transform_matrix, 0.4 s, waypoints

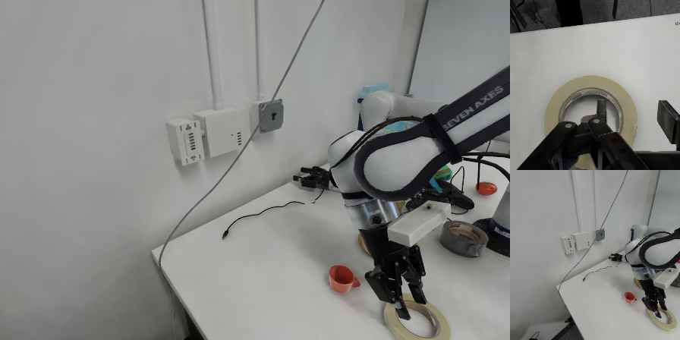R 506 60 92, -59 6 -81, 11 99 -1, 51. Camera 439 472 547, 71 -54 -45, -62 -78 -4
matrix: -0.801 0.108 -0.589 0.506 0.094 0.994 0.056 0.060 0.591 -0.011 -0.806 0.092; gripper: 0.051

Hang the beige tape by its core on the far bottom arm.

matrix: -0.797 0.152 -0.585 0.502 0.124 0.988 0.087 0.071 0.592 -0.003 -0.806 0.085; gripper: 0.050
